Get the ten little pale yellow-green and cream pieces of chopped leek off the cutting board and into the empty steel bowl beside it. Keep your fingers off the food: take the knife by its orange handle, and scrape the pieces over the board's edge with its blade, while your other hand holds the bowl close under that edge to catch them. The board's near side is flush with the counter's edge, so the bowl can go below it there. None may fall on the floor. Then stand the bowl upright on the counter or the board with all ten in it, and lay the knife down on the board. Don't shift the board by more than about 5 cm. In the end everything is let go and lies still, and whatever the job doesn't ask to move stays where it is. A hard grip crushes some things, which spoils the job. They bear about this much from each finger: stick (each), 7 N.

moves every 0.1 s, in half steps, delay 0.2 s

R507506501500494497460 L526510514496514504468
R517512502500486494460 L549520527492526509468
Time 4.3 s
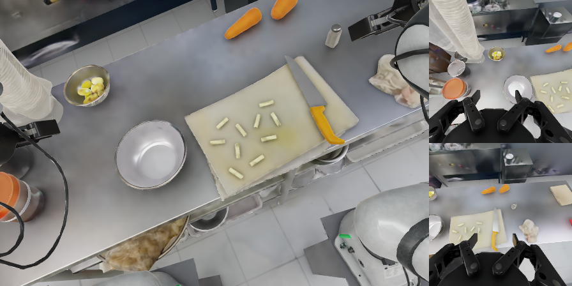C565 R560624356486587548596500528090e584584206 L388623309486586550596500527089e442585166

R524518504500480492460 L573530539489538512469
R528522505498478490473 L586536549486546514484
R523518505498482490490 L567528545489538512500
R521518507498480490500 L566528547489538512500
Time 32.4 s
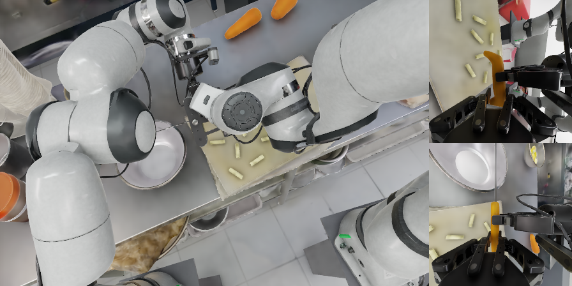C565 R473688352477584548478447582021e559558277 L463688347522554419515416448040e429604300

L500498500499500499516
L500500500499500499512
R496496502
R494492503 L500508500
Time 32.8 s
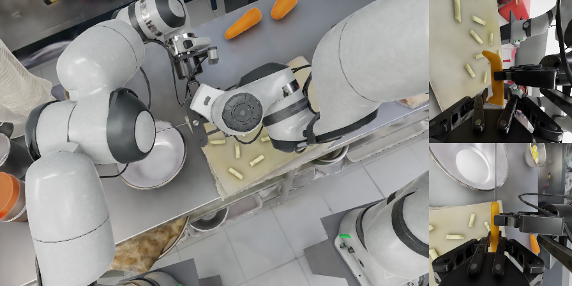C565 R473689351477585548477447582021e559558277 L463687347522554419515416448056e429604300

R494490503 L500510500
R494490503 L500510500
R494490503 L500508500
R496490504 L500508503
R497492503 L500508503
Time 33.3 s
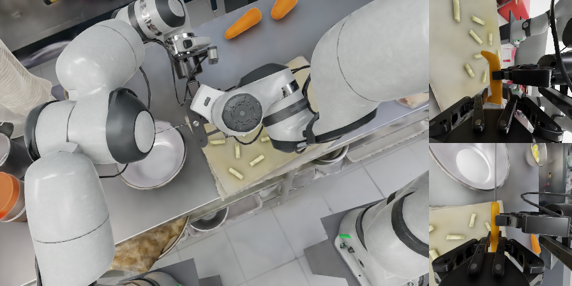C565 R473689351477585548478447582021e558558278 L463687347522554418514416448056e429603299

R501496501 L495490528
L488472553
R504500498 L488470555
R504500498 L480466564507490510500
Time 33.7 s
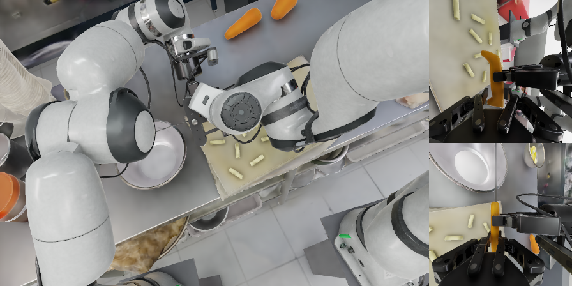C565 R472688352477584549478447582021e558558278 L462686347522553418514415449056e429605300

R504500498 L476468563513480521500
R533500506490504496490 L473470549518474528500
R561500514481506493490 L470470535522470532500
R568498516480506495490 L478474520519476526500
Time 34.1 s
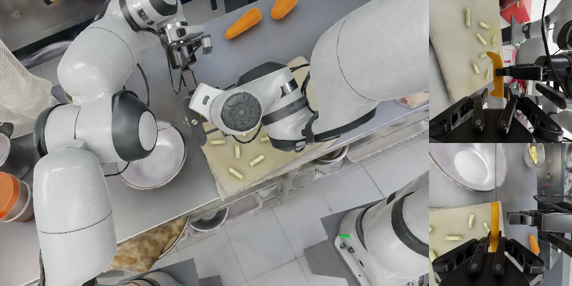C565 R472688352477584548478447582021e559558278 L459682355523556420519417447056e428609302

R582496515477506495490 L482472502516476527500
R587494511476506496490 L483474492516478527500
R594494509472506495490 L481480488518476528500
R571494501479504496490 L486484486513482524500
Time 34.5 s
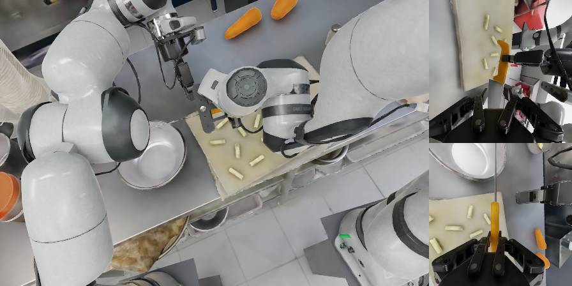C565 R481689357482590541480456588021e561557276 L455680359525565428534425444056e427602299

R574496501477504495490 L483484483513482524500
R576498501474506495490 L481484485515482525500
R589500505469506495490 L480486486516478529500
R569500503476504496490 L483486486513482524500
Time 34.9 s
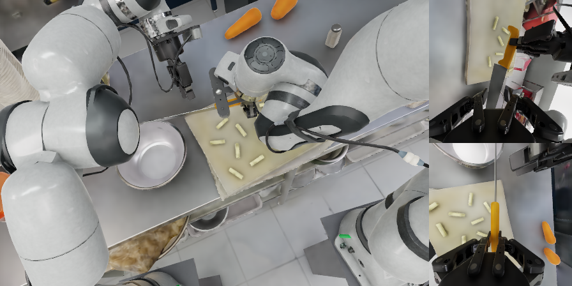C565 R493688360486594531483467593021e566557274 L453678359526571435545431443056e426593294

R568496507476504496490 L483484483515482525500
R567496508473506496490 L481484485516480527500
R577496513467506496490 L480486486518478528500
R555494512474504498490 L484486485515482522500
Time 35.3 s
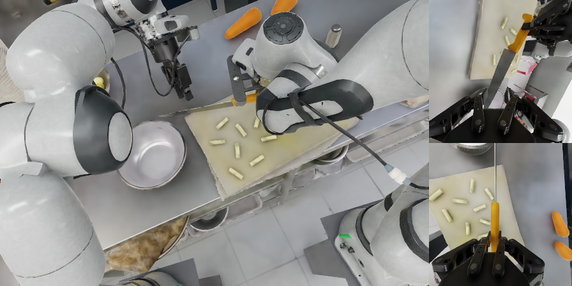C565 R506689362490597521486478597021e570556273 L451678359524577441556439444056e427586289

R558494514473504499490 L484486482515482522500
R561496514472504498490 L483488483516480524500
R572498517466506498490 L483490483518478528500
R556500517473504499490 L486488483515482522500
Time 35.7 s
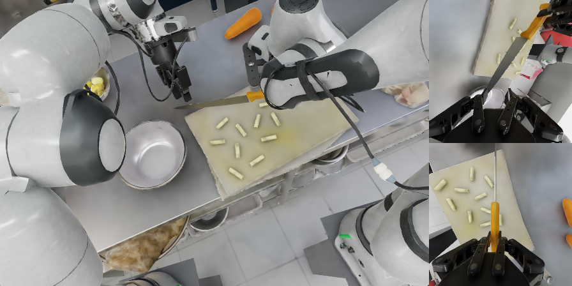C565 R516688365494599511490489599021e572556274 L450677358522581446564446445056e427581284

R560504524473504499490 L487488482516482524500
R564510526472506498490 L485490481518480525500
R576512528466506495490 L484492479519476526500
R556514526472504498490 L488490480516482521500
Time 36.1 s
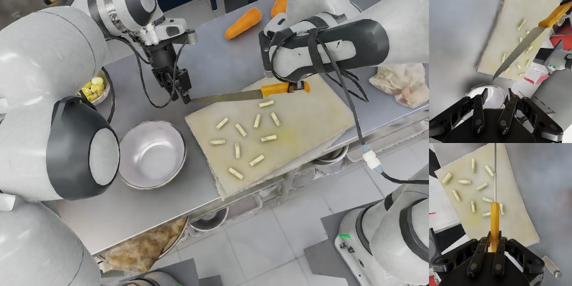C565 R528686366497600498494502600021e573557276 L448678357517587453574457448056e428575278

R559514531472506498490 L488490478516480521500
R560514530469506498490 L487492476517480522500
R571512530463506498490 L487494476520476525500
R553512526472504501490 L491492478516480521500
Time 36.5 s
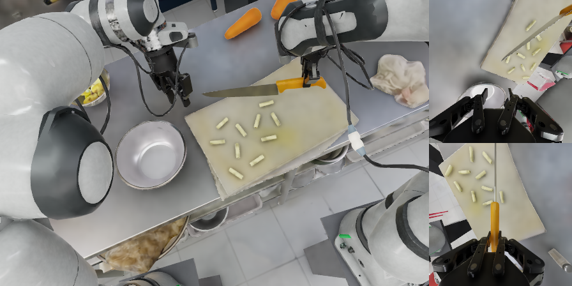C565 R539686369500599486499514599021e570557281 L447678355513591460582467452056e429571272

R556512531472506501490 L492492473516480521500
R560512530469506501490 L492494473517478522500
R569510530463506501490 L491498472520476525500
R551510527470504502490 L492494476517482519500
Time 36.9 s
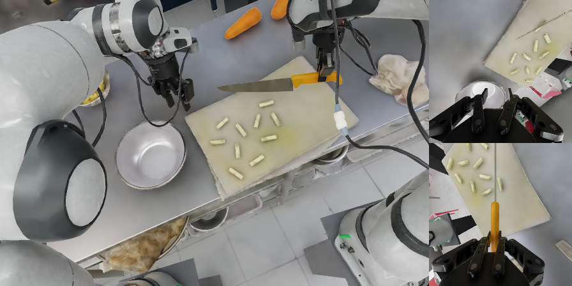C565 R550686372503597474504525597021e567559288 L446680352507594466588478458056e430567266

R554514533470506502490 L495496470520478522500
R556514531469506503490 L495500465523474525500
R544514523472504503490 L497500469520476522500
R527514521477502506490 L501504459523474525500
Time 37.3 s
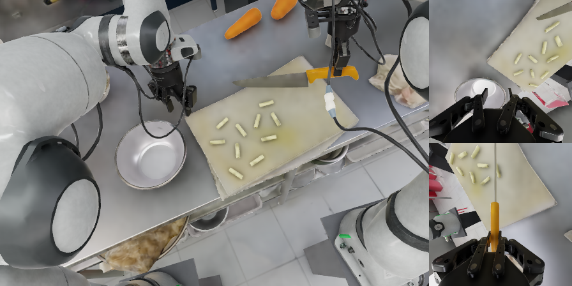C565 R562685375505593462509537592021e563562296 L446682349500596472593490465056e430564261

R505514515486500509490 L500508453526470528500
R487512507490500510490 L503512448530466532500
R482510502492498511490 L507514440530466532500
R480506498492498511490 L508504455525474524500
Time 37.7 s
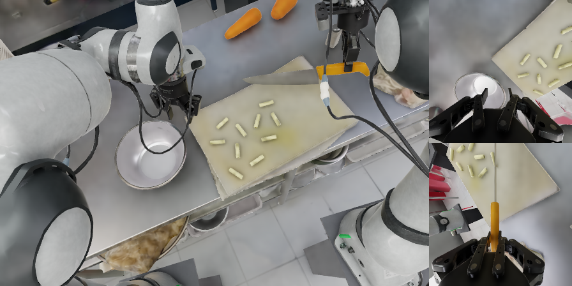C565 R568686378506589456513543589021e560566304 L446685345489597480597505476056e431562255

R480506498492498511490 L506502459523476519500
R486508500493498510490 L502500469523478519500
R494510503494500506490 L499500472523478519500
R500508503 L502498477519482512500
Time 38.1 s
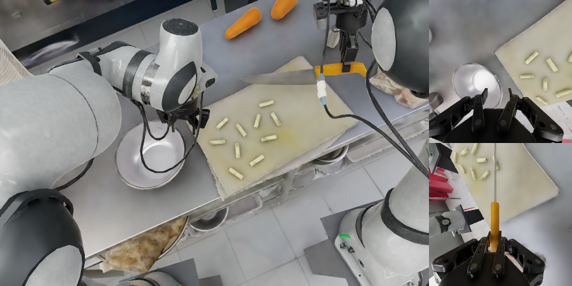C565 R566686378503589454511546588021e560567305 L447689338478597487597521489056e431560250

R503506503 L504496479517484511500
L502492483516486510500
L501492484517486511500
R497494497 L504492484517486511500
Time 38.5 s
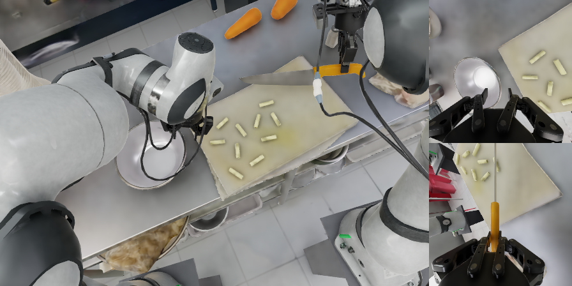C565 R566688378502588452510548587021e559568307 L448691334471595490596529497056e432560248

R497494497 L505492483519486510500
R497496497 L505492483517486508500
R498496496 L503488489514490505500
R498496496 L501486493511494503500
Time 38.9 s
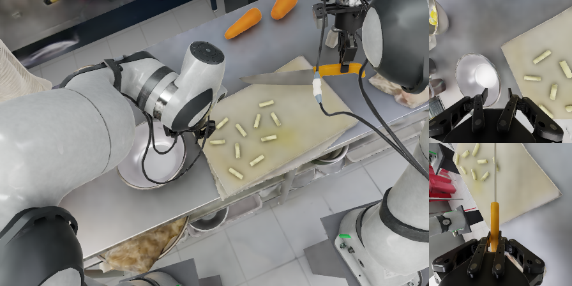C565 R566688379502588452510548587021e558568307 L448693332466594492594535503056e433560248

R498496496 L499484499510496501500
R498496496 L500482500511496500500
R498496496 L500482500511496500500
R498496496 L500482500511496500500
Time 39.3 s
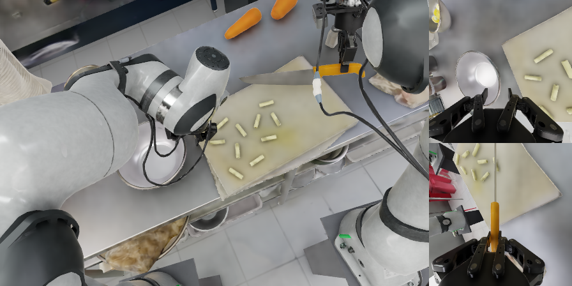C565 R566688379502588452510548587021e558568307 L448693331464593493593536505056e433559247

R500498494 L500484497508496500500
R500500494 L500488497
R500502494 L499494499
R501504496
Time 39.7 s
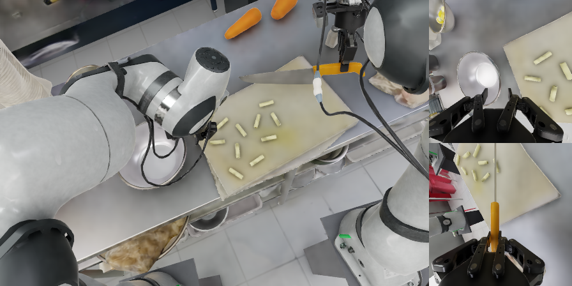C565 R566687379502588452510548587021e559568307 L448692331464593496593536508056e432559245

L497504503
L499506504
L500504503
L502504504
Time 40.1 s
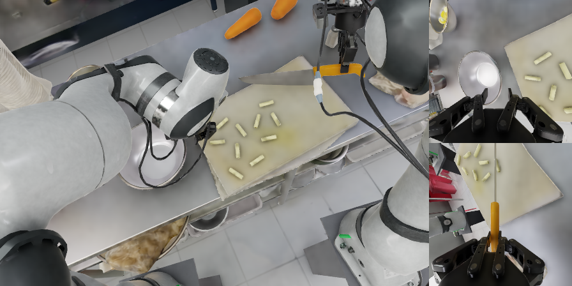C565 R566687378501587452510548587021e559568307 L448691330464593497593536509056e432558243

L503504503
L502504504
L502504504
L502504504
L502504504
L502504504
L502504504
L502504504
L502502504
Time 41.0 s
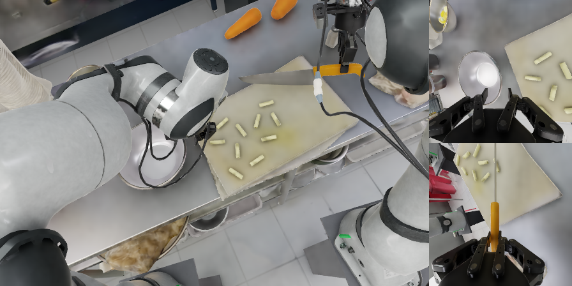C565 R566687378501588452510548587021e559568307 L448691330464593497593536509056e432558243

L502500504
hold
hold
hold
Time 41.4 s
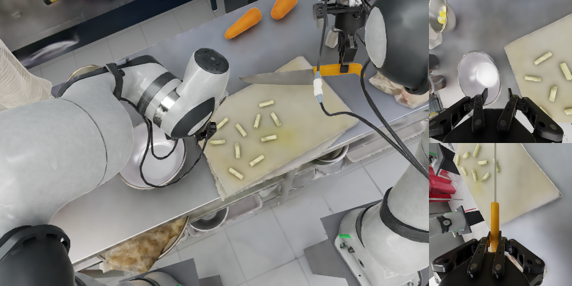C565 R566687378501588452510548587021e559568307 L448691330464593496593536509056e432559244

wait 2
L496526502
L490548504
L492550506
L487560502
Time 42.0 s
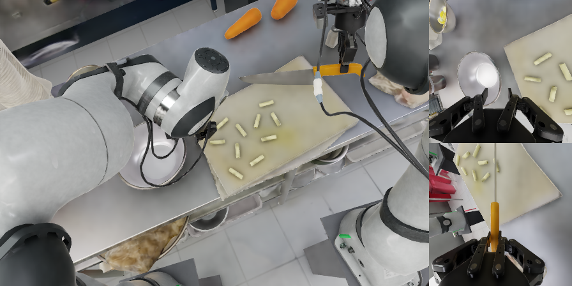C565 R566687378501588452510548587021e559568307 L448692331464593497593536509056e432559245

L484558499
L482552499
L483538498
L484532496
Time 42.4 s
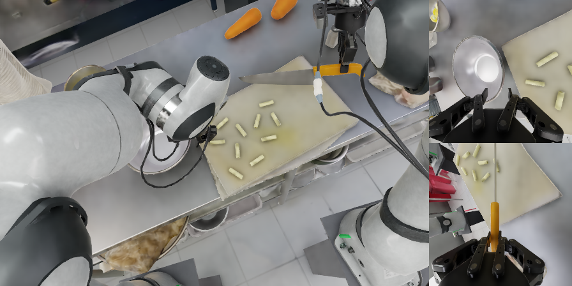C565 R566687378501588452510548587021e559568307 L447700332464593496593537508056e434561250

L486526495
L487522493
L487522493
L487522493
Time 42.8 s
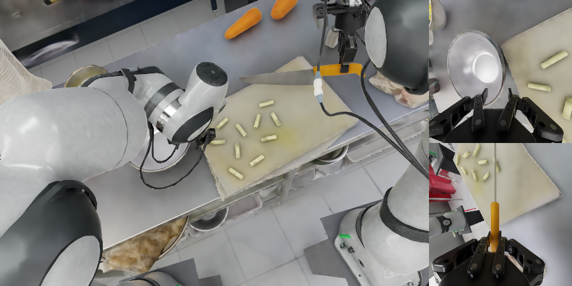C565 R566687378502588452510548587021e559568307 L445704332463593496593537508056e435562254

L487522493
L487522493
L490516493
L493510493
